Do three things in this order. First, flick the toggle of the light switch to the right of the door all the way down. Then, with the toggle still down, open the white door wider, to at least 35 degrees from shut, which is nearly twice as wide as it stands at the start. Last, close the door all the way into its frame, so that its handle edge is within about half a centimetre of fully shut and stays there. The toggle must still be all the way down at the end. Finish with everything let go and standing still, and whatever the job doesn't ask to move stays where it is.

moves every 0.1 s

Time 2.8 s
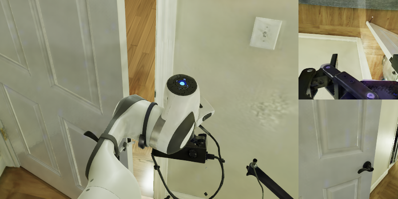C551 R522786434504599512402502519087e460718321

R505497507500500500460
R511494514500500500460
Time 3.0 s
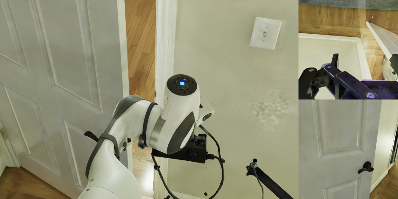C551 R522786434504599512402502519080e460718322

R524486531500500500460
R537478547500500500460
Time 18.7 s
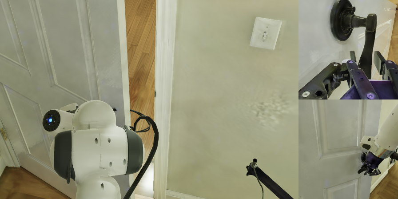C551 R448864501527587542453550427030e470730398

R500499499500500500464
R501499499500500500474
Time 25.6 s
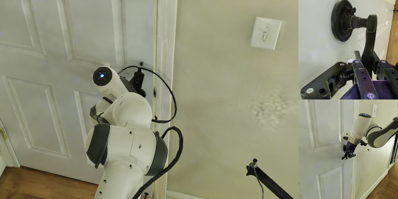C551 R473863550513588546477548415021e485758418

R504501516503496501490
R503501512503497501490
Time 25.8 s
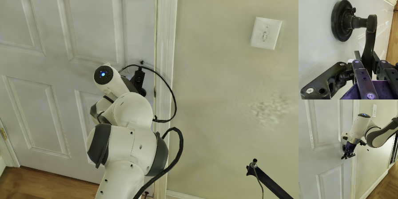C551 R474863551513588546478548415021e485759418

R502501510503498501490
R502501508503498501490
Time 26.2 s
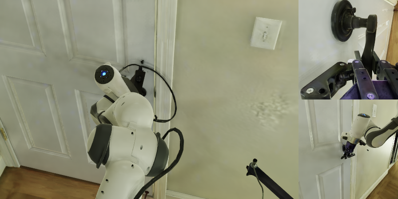C551 R474863552513588547478548415021e486759419

R502502507503498500490
R501502505
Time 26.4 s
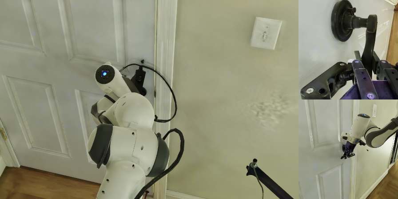C551 R474863552512587547479549415021e486760419

R501501504
R501501504
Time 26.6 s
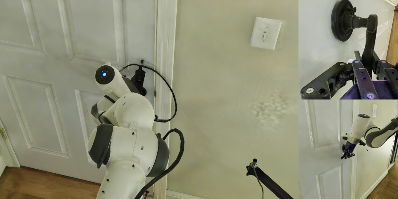C551 R474864552512587547480549415021e486760419

R501501504
R501500504
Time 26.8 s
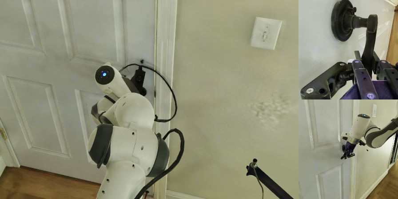C551 R474864552513587547480549415021e486760419

R501500504
R501500504
R501500504
R501500504
R501500504
R501500504
R501500503502500501527
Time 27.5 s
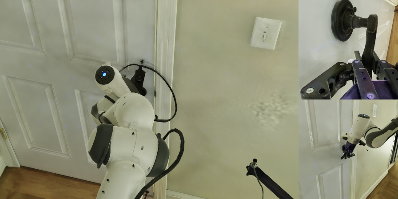C551 R474864552513587547480549415021e486760419

R501500501502500501527
R500495498502500501527
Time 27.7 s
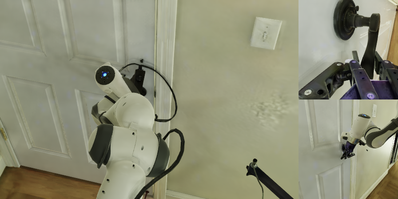C551 R474863553512587549481550416032e486760419

R500491493501502501519
R499482485500502501511
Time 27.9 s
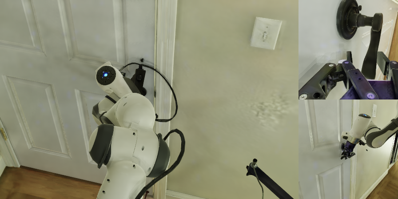C551 R474862554511586550481551416046e487760418

R498473478
R497459467498503500500
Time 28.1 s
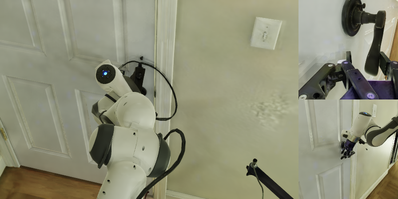C551 R473858554510585551481552417047e487758417

R497450457498503499500
R497447452497504499500
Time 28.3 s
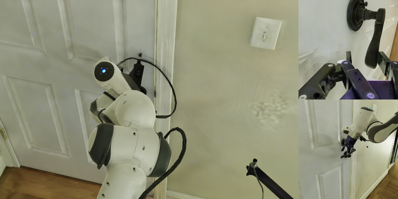C551 R471851552510585552482553417047e487752414

R498449448496504499500
R500463450495504499500
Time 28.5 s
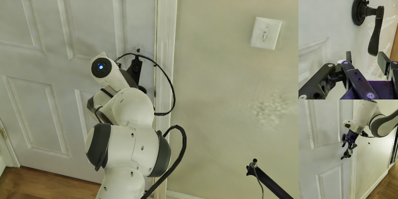C551 R470842549509584553482554418047e486746410

R503476454495504499500
R505491462495505499500
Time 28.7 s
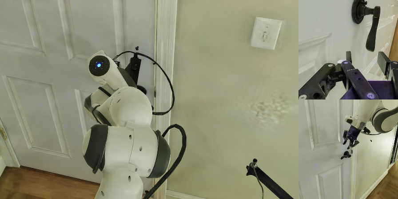C551 R469837545510584553482554418047e486742406

R506500469495505499500
R505505474495505500500
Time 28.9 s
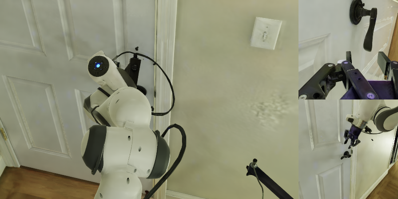C551 R469836544510584553483553417047e485740405

R505506478495505500500
R505505480496505500500
